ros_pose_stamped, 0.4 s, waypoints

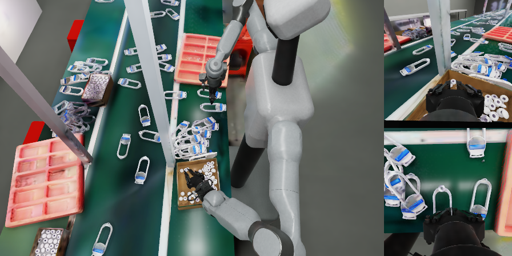R 215 -264 46, -2 0 -100, 1 -100 0, 5. L 347 172 67, 48 -69 -54, -82 -57 0, 17. Camera 306 632 1272, 1 -51 -86, -100 -3 0
right_pose: {position: {x: 0.2151, y: -0.2636, z: 0.0457}, orientation: {x: 1.000, y: 0.007, z: -0.008, w: 0.001}}
right_gripper: {position: 0.0052}
left_pose: {position: {x: 0.3471, y: 0.1723, z: 0.0673}, orientation: {x: 0.778, y: -0.406, z: 0.424, w: 0.224}}
left_gripper: {position: 0.0174}

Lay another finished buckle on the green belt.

right_pose: {position: {x: 0.2176, y: -0.2631, z: 0.0630}, orientation: {x: 1.000, y: 0.007, z: -0.003, w: -0.001}}
right_gripper: {position: 0.0000}
left_gripper: {position: 0.0073}
